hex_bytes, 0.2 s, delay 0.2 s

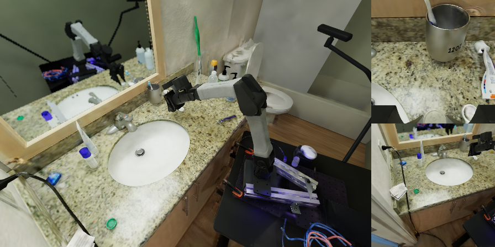R -78 626 747, -61 61 50, 63 0 77, 32. Camera 671, 0 70 71, 100 0 0

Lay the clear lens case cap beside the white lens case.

7D3802834800800800FFF
